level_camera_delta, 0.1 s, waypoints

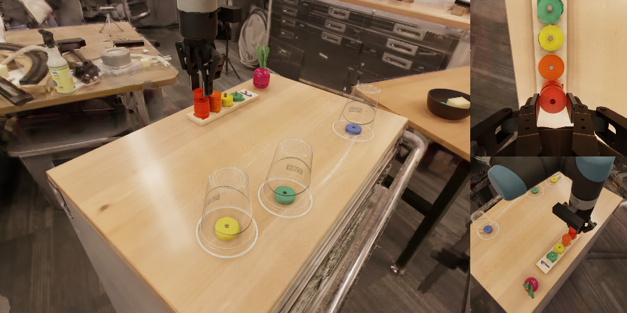R -68 263 596, 0 100 -1, 73 -1 -68, 33. Camera 349, 2 61 79, 100 -4 0

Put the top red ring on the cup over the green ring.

R528455454500500501467
